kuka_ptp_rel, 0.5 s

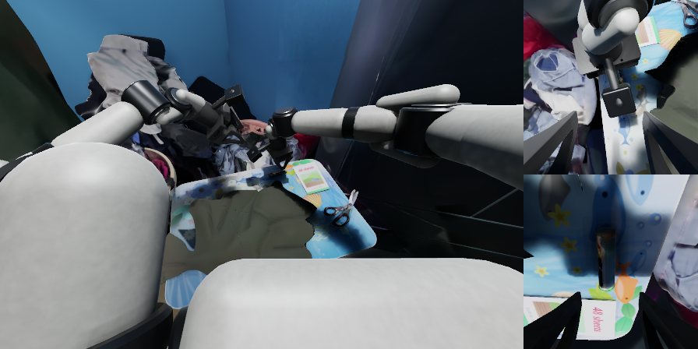R joints -66 8 -76 -67 -18 33 -73, 568 -14 61, 6 -15 -99, 93 36 1, 48. L joints -23 64 -12 -129 25 30 -59, 520 118 224, 23 -70 -67, -97 -14 -19, 55. Torso joints 360. Base. Camera 63 59 539, 68 -1 -73, 0 -100 1

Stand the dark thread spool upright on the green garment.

R: PTP_REL {A1 1.30, A2 0.11, A3 -0.29, A4 1.08, A5 -0.72, A6 0.18, A7 0.21}
R: GRIP(49.7)
L: GRIP(55.2)
